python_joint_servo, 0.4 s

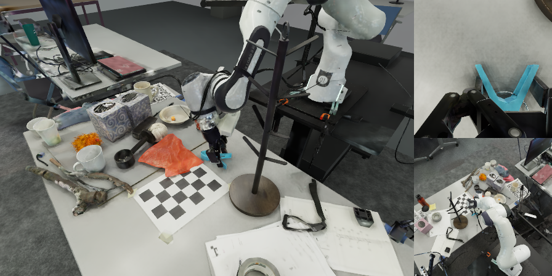R joints -18 51 3 -97 19 133 36, 587 -107 13, -15 32 -93, 91 42 0, 63. Camera 1091 308 657, -55 -54 -64, -71 71 0
arm.servo_j([-0.309, 0.891, 0.048, -1.688, 0.327, 2.316, 0.626])
arm.gripper.move(0.063)

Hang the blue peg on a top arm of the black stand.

arm.servo_j([-0.312, 0.838, 0.063, -1.790, 0.330, 2.361, 0.611])
arm.gripper.move(0.059)
